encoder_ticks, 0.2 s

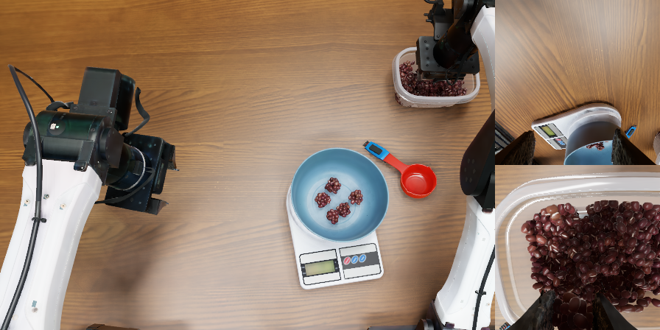R joints -7 136 122 -73 -3 -4, 482 -309 91, 10 3 -99, -5 -100 -4, 20. L joints -8 81 75 -77 17 -84, 250 167 209, 8 -29 -95, 96 -25 15, 48. Camera 33 42 912, 33 0 -95, -4 -100 -1
1963,3591,3437,1218,2014,2004,20,1956,2969,2905,1173,2236,1091,48

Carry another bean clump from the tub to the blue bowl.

1963,3528,3387,1247,2033,2008,9,1956,2969,2905,1173,2236,1091,48
